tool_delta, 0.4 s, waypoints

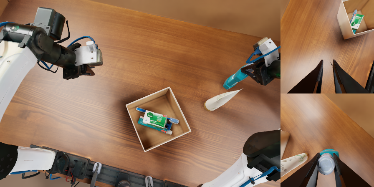R 394 600 262, -33 84 43, 82 3 57, 33. L -167 574 241, 47 88 5, 12 -1 -99, 24. Camera 763, 0 96 26, 100 0 0

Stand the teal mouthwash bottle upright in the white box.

R543483447492503515467 L500500500500500500501
